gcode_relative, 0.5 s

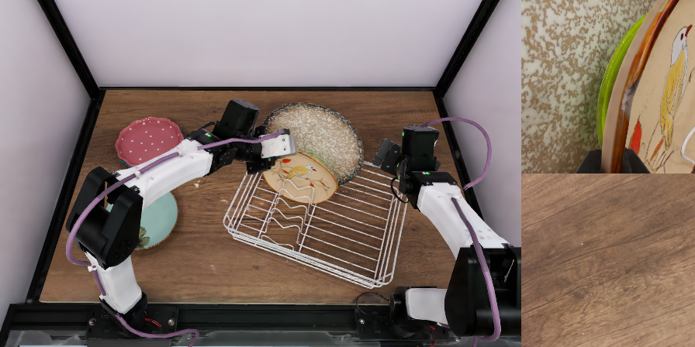R 365 -340 158, 72 -22 -66, -40 -90 -15, 88. L 363 -33 177, 35 -68 -65, -92 -12 -37, 7. Camera -178 7 935, 54 1 -84, 0 -100 -1

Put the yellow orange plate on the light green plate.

T2 G91 G1 X11.6 Y-2.6 Z89.1 A-2.8 B0.4 C2.2 S0.0
